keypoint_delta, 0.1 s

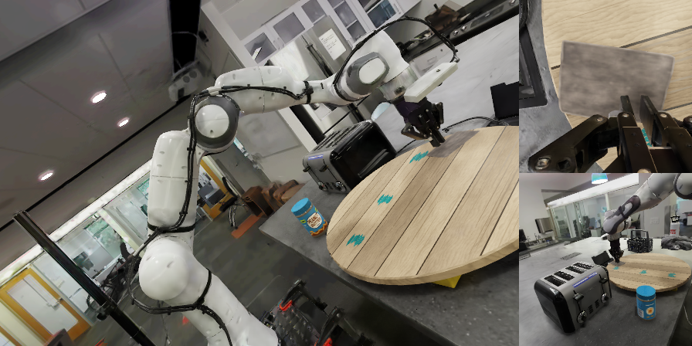R 350 345 745, 0 100 -4, -98 0 -20, 15. Camera 432, -12 15 98, 78 62 0

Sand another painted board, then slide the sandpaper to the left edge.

R521486498494500508505500501
